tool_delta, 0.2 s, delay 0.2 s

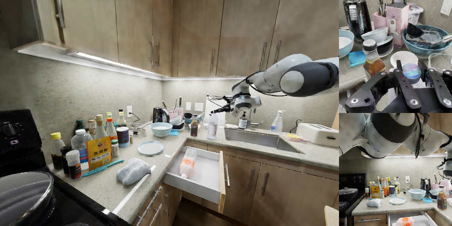R 404 184 969, -59 38 71, 77 0 64, 33. Camera 434, 1 21 98, 100 -3 0

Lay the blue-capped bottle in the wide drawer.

R514451474511487474467
